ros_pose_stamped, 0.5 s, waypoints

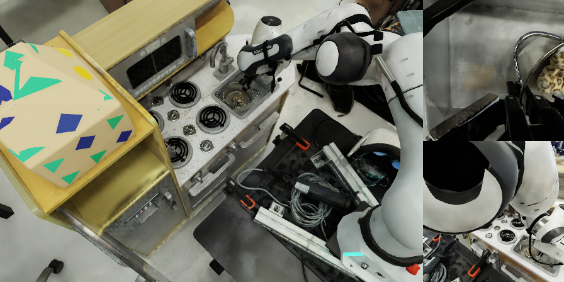R 647 -258 -21, 5 13 -99, -14 98 12, 7. Camera 191 364 976, 33 -30 -89, -68 -74 0
pose: {position: {x: 0.6470, y: -0.2581, z: -0.0207}, orientation: {x: -0.067, y: 0.995, z: 0.063, w: 0.031}}
gripper: {position: 0.0070}

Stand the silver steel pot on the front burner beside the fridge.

pose: {position: {x: 0.6487, y: -0.2577, z: 0.0795}, orientation: {x: -0.066, y: 0.996, z: 0.060, w: 0.028}}
gripper: {position: 0.0000}
